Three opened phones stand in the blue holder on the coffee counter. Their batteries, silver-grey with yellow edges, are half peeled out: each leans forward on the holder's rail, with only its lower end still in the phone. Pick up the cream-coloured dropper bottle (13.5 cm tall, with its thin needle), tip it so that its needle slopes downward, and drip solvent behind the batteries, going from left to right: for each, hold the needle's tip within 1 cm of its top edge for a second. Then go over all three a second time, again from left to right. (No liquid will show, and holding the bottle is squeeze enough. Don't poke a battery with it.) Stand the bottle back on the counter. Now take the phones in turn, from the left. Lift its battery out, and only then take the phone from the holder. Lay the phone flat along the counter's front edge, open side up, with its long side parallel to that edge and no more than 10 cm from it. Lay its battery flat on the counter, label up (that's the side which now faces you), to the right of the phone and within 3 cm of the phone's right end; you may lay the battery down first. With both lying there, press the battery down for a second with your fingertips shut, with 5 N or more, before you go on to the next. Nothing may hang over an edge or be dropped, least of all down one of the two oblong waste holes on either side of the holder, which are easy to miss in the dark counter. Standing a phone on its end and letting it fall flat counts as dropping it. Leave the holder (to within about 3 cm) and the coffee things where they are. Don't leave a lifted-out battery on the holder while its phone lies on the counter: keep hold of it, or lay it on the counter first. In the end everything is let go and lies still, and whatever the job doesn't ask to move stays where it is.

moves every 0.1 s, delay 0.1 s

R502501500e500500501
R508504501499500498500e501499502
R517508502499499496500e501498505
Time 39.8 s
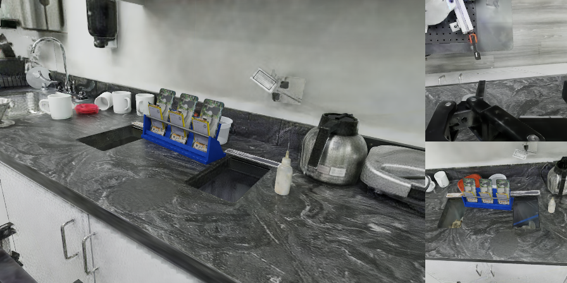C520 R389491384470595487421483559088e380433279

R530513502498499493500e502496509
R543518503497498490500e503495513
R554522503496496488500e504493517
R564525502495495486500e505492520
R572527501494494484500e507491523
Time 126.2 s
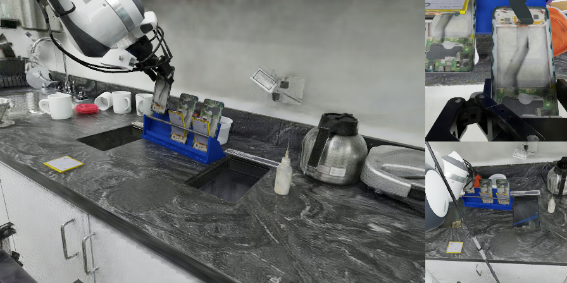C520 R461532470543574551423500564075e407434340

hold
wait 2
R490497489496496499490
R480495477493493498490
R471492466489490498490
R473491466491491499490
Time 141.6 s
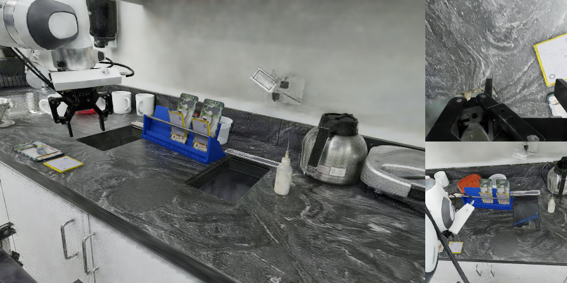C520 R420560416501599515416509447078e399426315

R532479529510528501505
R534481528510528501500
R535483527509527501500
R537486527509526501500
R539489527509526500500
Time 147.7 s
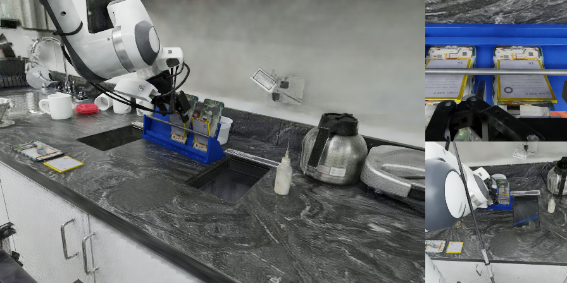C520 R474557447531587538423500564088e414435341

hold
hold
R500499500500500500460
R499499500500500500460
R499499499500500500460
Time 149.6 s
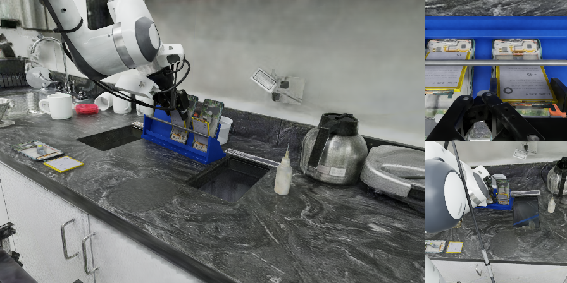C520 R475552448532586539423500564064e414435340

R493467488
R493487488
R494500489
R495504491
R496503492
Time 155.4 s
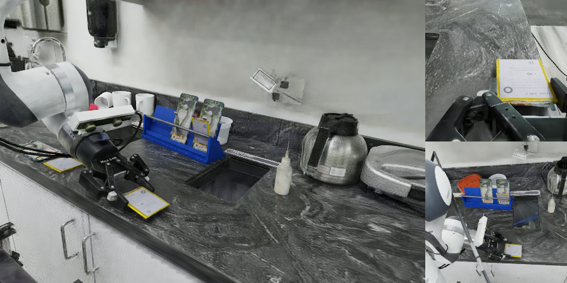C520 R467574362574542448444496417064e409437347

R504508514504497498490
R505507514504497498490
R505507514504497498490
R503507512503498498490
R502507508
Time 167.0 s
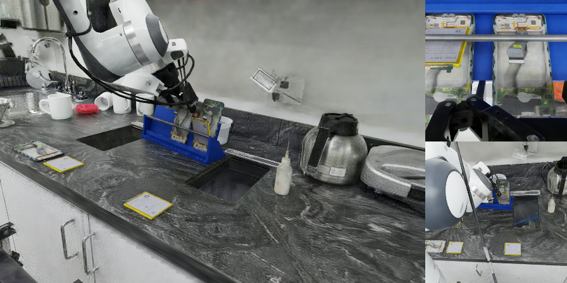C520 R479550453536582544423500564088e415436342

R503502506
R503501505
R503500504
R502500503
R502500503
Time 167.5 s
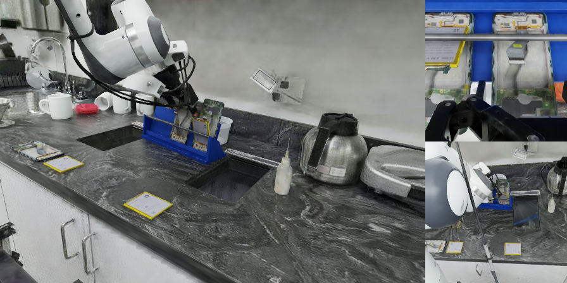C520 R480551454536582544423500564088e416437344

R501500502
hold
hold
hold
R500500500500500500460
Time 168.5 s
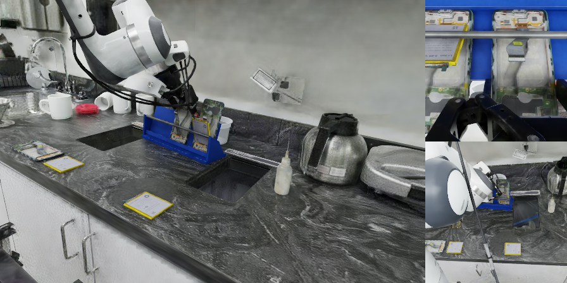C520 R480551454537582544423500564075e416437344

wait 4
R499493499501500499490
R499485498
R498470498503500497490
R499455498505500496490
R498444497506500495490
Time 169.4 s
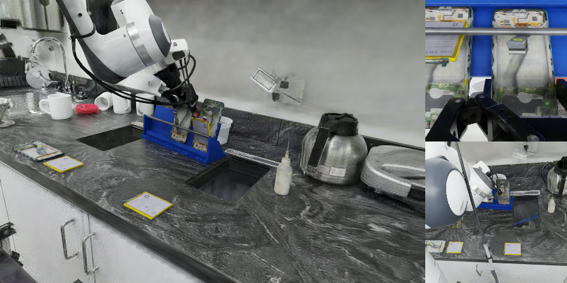C520 R480549455538581545423500564075e415436343

R498439495506500496490
R497455492503501497490
R496473489
R494489488
R494496489
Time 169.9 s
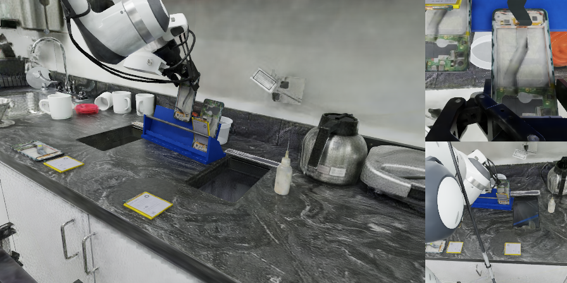C520 R481533457541576551423499564075e412433336

R495497489
R497496491
R498495493
R499496496
R499498499
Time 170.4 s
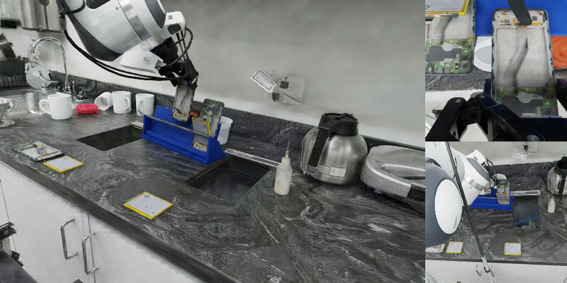C520 R480532454542577549424500565075e411432334

hold
R500501502
R501501502
R501501502
R501501502
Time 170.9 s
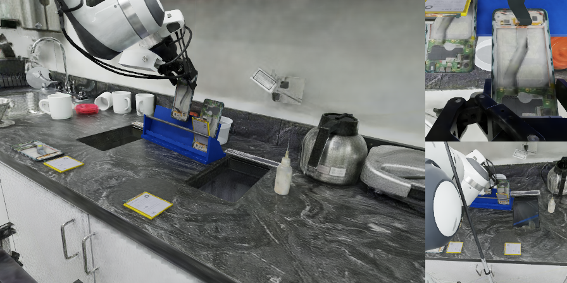C520 R480532453542577549423501564075e411431333

R501501502
R501501502
R501501502
R501501502
R492499490497496500490
R482497478493493499490
R474494467490491499490
R477491469492493499490
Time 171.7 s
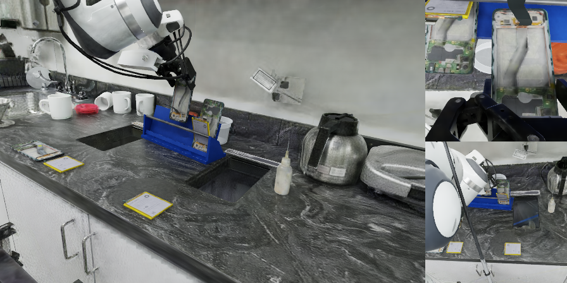C520 R478532452540578547420504561075e410431331

R475494463489490499490
R475501459486486498490
R474509457483483498490
R473513458481482498490
R474515461481482498490
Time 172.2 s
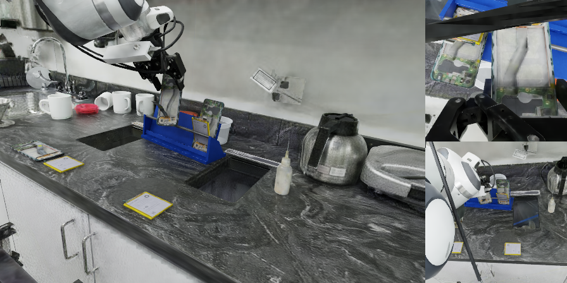C520 R469534440536585538412516545075e406428322

R475516463481481498490
R477516464481481498490
R479516464481481498490
R479516465482481497490
R480515465482481498490
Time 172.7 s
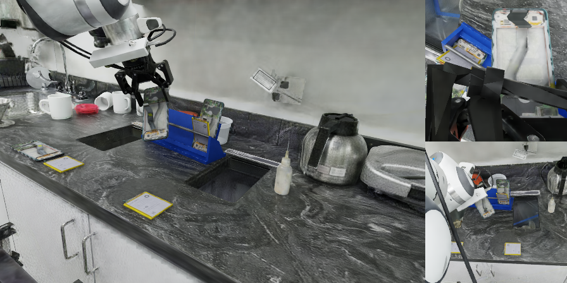C520 R461542427531593522405528515075e404427317

R480515465482481497490
R481514466482481497490
R481514467482481497490
R482514467482481496490
R483514467482481495490
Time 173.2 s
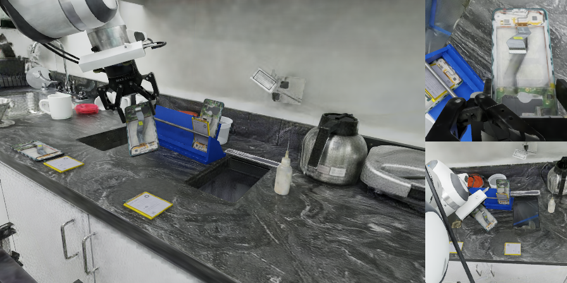C520 R453550415529596504406530484075e403427316

R483514467482480495490
R483514468482480495490
R484513468482480495490
R485514469482480495490
R485514470482480495490
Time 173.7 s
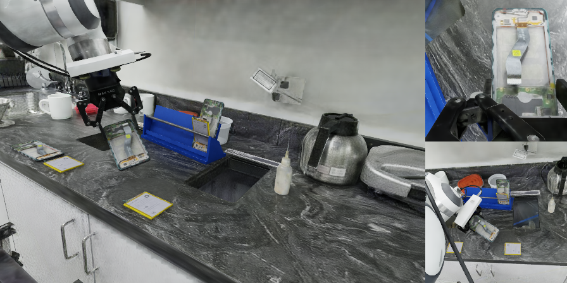C520 R445558402534593487415525454075e401427317

R486516471481480495490
R486517472481480495490
R488522476481480495490
R490525480482481496490
R495519488487486497490
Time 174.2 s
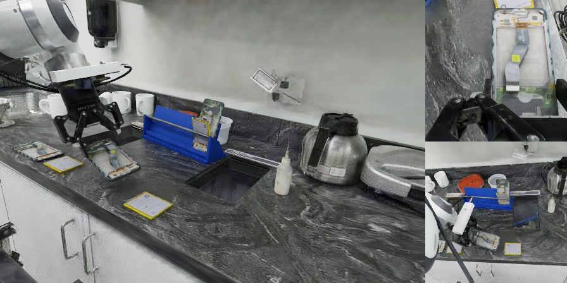C520 R438564390542587474431512429075e400427319

R498519493489488497490
R500518496490489496490
R501518498490489496490
R500516500492490497490
R501514503495493497490
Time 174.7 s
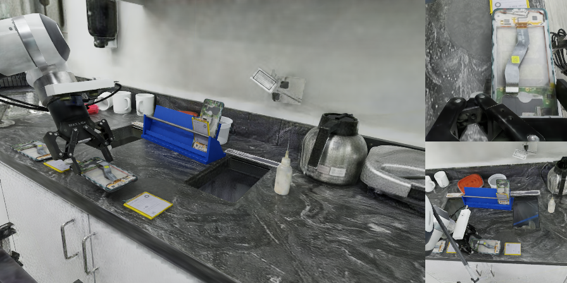C520 R436572385548581467442501418075e400429327

R503511506498496498490
R504510508
R504509510
R504510510
R503511510
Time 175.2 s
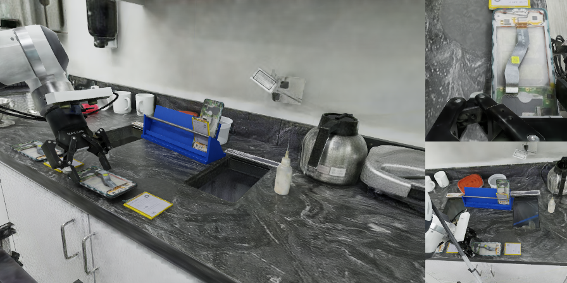C520 R436576384550579465446497416075e400430332

R503509510503500498490
R503507511503500498490
R503505511504500498490
R502504511504501499490
R502503510504501499490
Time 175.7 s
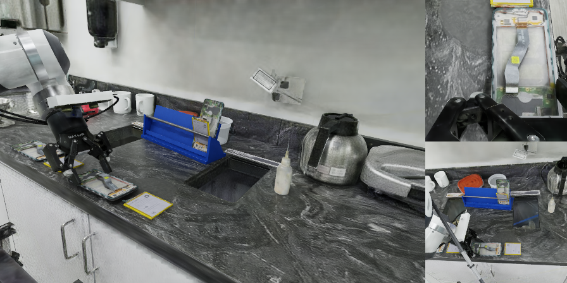C520 R436578384551578464447496415075e400431335

R502503510504501499490
R502503508504500499490
R502503505
R502502502
hold
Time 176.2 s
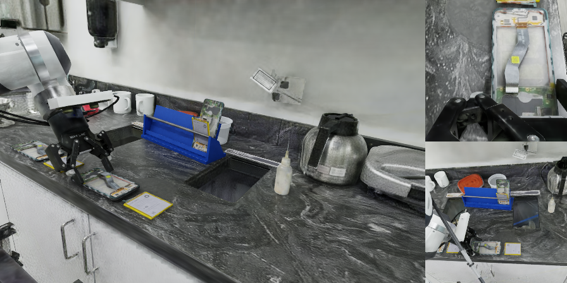C520 R436578386552579467447500415075e400431336

hold
hold
R500499499500500500514
R499499499500500500513
R499499499500500500513
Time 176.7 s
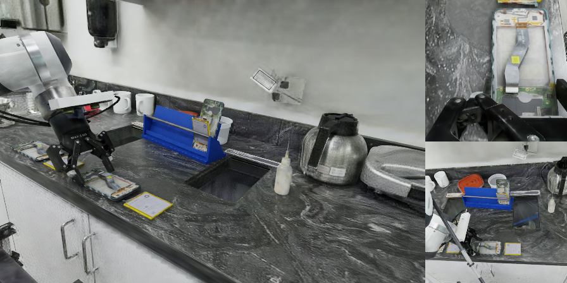C520 R436579386552579467446500416077e400431336

R499499499500500500508
R499497499
R499496499
R499473499
R499450499
R499452498
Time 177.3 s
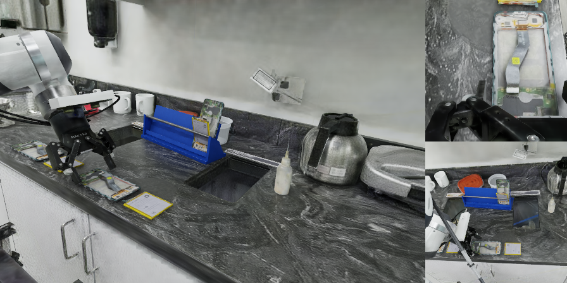C520 R437577387552579467446501416088e400431334

R496463496
R494479493
R493491489497500502500
R494497490497500502500
R496500494
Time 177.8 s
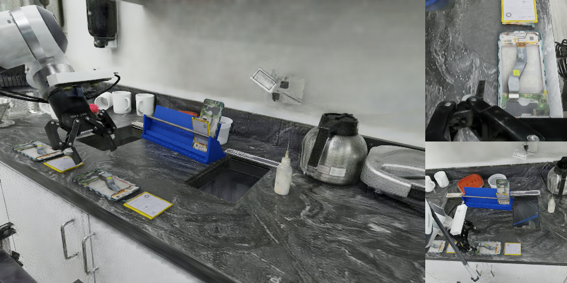C520 R437566387552579468446501416088e399428325

R498500498
hold
hold
hold
hold
R513500494503500505460
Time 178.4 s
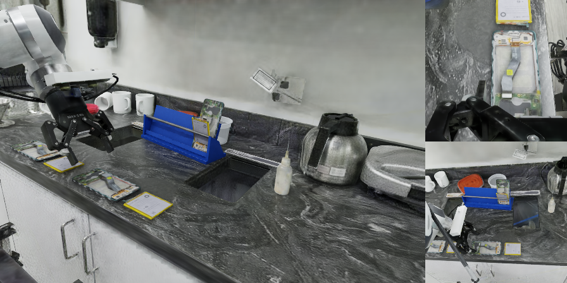C520 R436566386552579467446499416088e399428323

R526500486506500510460
R532501482508501512460
R538501477511501515460
R538501475512500516460
R534500477512499514460
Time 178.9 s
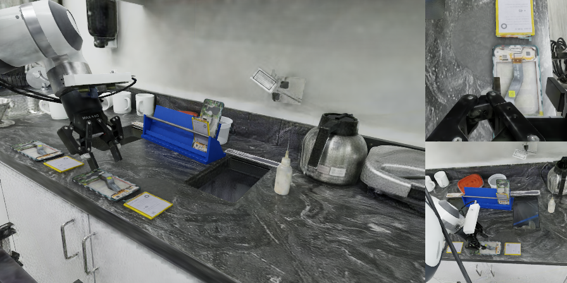C520 R446566381541586470445497416052e401427316

R534500477512499514460
R534500478513498515462
R531501480512499514471
R533501479512499515481
R535502479512499515490
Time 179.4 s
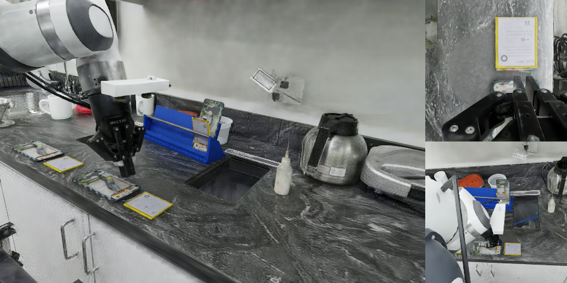C520 R459566372524595482446497416005e404427303

R532502482512500513500
R525513487511500513500
R517521493511500512500
R512527498509500510500
R510527499506500507500
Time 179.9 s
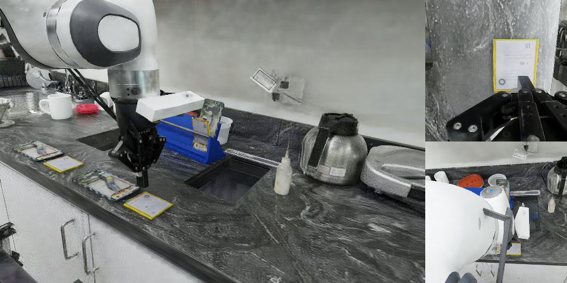C520 R467569365504600496446499416000e407427299

R511524500503500503500
R512521500
R512517499
R513514499499501497500
R512513497499501497500
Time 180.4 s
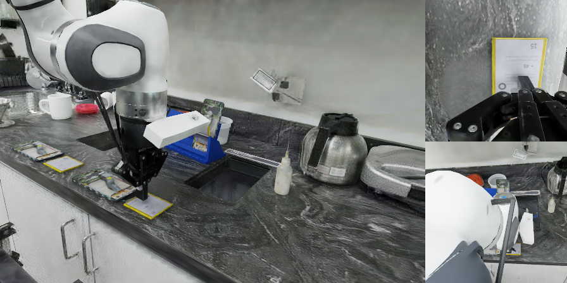C520 R466576366497600501447499415000e411428305

R511512496499501497500
R510512494499501497500
R509512494500501497500
R508512494500501497500
R507511493499501497500
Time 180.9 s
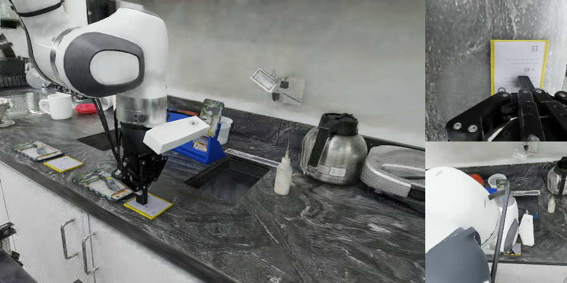C520 R466578365498600501447499415000e412428309

R507511493499500497500
R507511493499500497500
R507511493499501497500
R507511492498501497500
R507511492498501497500
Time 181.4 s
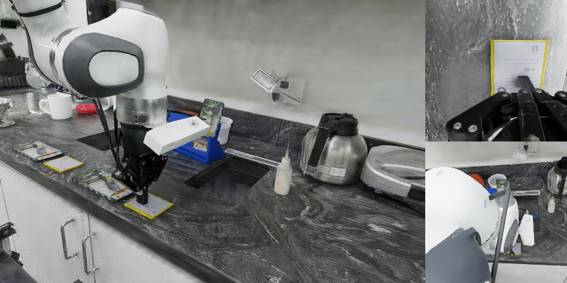C520 R467578365498600501447500415000e412428308

R507511492498501497500
R507511492498501497500
R507511492498501497500
R507511492498501497500
R507511492498501497500
R507511492498501497500
R507511492498501497500
R507511492498501497500
R507511492498501497500
R507511492498501497500
R507511492498501497500
R507511492498501497500
R507511492498501497500
R507511492498501497500
R507511492498501497500
R507511492498501497500
R507511492498501497500
R507511492498501497500
R507511492498501497500
R508488495499503497540
R509466497500505497540
R511457507502513498540
R515452518506521499540
R518456523508525499540
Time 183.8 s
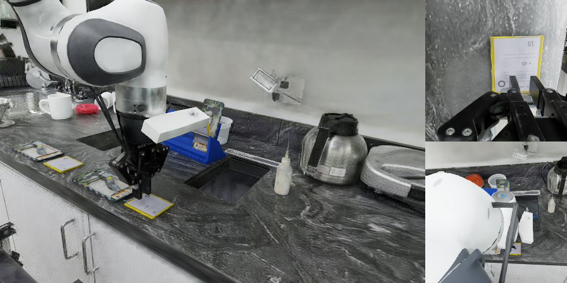C520 R467572367498600502442500418024e411428302

R518464525508527499540
R517469526507529500540
R517472526507529501540
R517473527507529501532
R518473527507529501523
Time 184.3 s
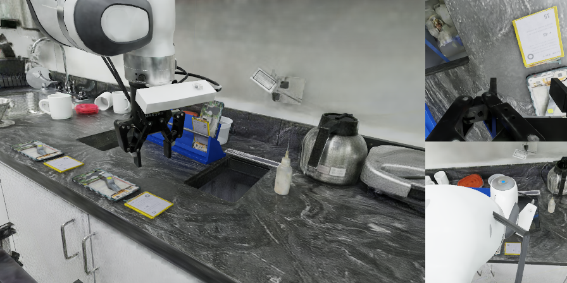C520 R470559377499599514420508440069e408428294

R518474528507530501514
R519475529507530500506
R520477530507530500500
R521480531508530500500
R523483532508530500500
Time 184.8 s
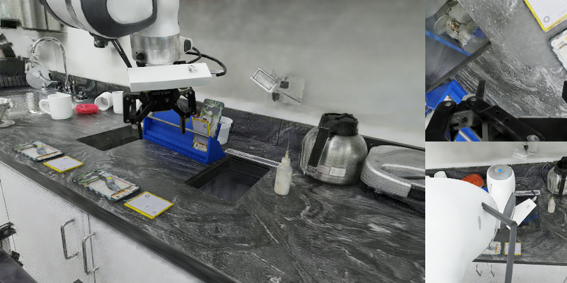C520 R473550389503597523405509471088e407428294

R524487532507530500500
R525492534506530499500
R526496536506530499500
R527500537506530499500
R528503538506530500500
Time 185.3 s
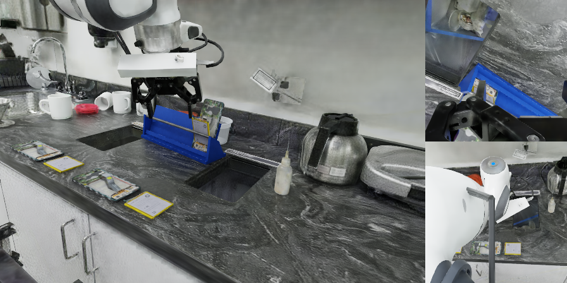C520 R477543401510594532400508506088e407427299

R528506539506530500500
R528508540506529500500
R527509539505528499500
R525510536504525499500
R524510531504521499500
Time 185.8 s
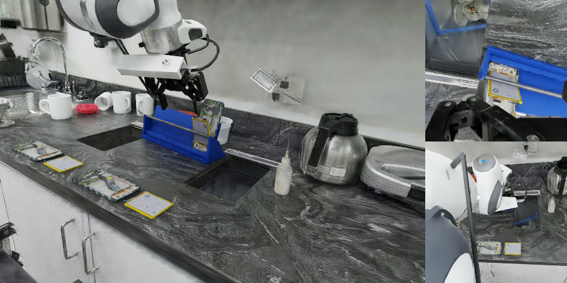C520 R481542414519591536408503539088e408427311

R522509521502515498500
R521509517501513498500
R520508514501512498500
R519507514501511498500
R518508513501510497500
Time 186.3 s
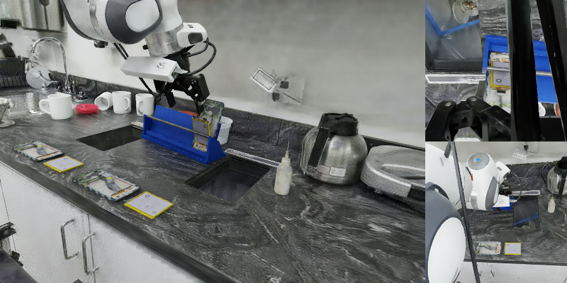C520 R484543421523590537416500554088e409428319

R517508513501509497500
R517508512501509497500
R516508512501508497500
R515508510500507497500
R514508508499505497500
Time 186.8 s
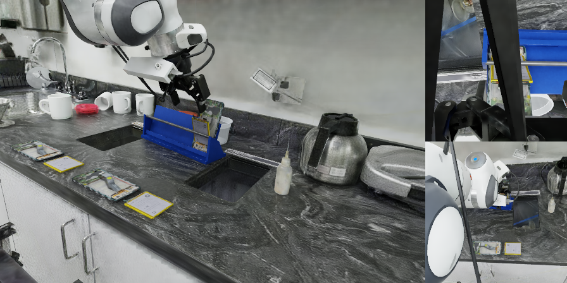C520 R486543424526589537421498562088e409428322

R513508506499503497500
R512508505499502497500
R511508504499502498500
R511508503499502498500
R510507503
